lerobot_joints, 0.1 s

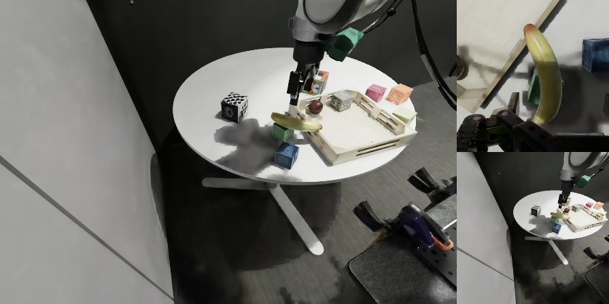R joints 6 19 6 -117 -2 135 -13, 573 121 170, -2 0 -100, -45 89 1, 86. Camera 146 532 534, 65 -26 -71, -43 -90 -7
{"j1.pos": 6.3, "j2.pos": 19.0, "j3.pos": 5.7, "j4.pos": -117.5, "j5.pos": -1.7, "j6.pos": 135.0, "j7.pos": -12.7, "grip.pos": 99}

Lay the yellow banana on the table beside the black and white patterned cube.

{"j1.pos": 6.5, "j2.pos": 22.0, "j3.pos": 5.8, "j4.pos": -114.3, "j5.pos": -3.0, "j6.pos": 135.6, "j7.pos": -14.2, "grip.pos": 99}
